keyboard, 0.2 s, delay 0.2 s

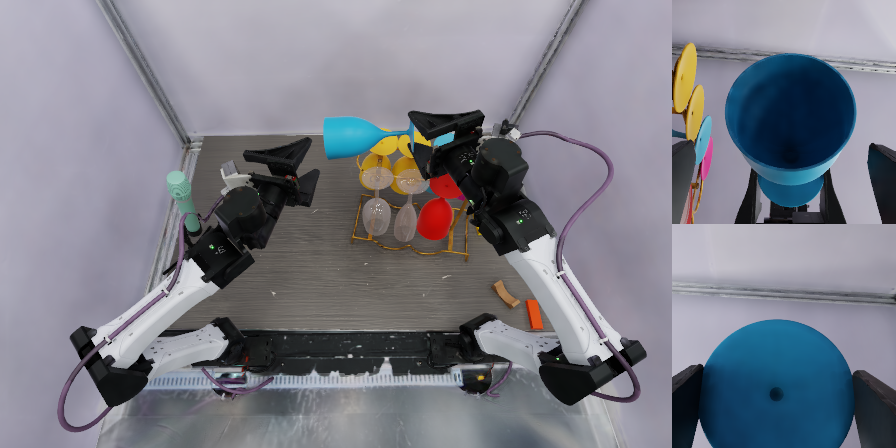R 140 508 484, -33 5 94, 13 99 -1, 75. L -71 538 446, 31 -1 95, -11 -99 3, 87. Camera 973, -3 87 49, 100 3 0

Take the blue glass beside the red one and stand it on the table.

R> x14
